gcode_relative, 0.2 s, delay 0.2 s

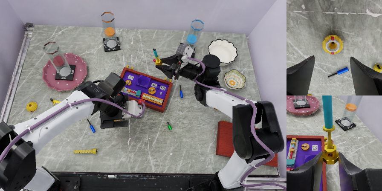R 451 -83 161, 43 90 -4, 89 -42 15, 26. L 252 95 76, 1 -33 -94, -100 -3 0, 64. Camera 11 12 851, 40 -4 -92, 1 -100 5

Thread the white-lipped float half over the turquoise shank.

T1 G91 G1 X0.0 Y0.0 Z0.0 A0.0 B0.0 C0.0 S11.1
T2 G91 G1 X1.6 Y0.3 Z-6.6 A-0.1 B-0.2 C0.0 S63.1
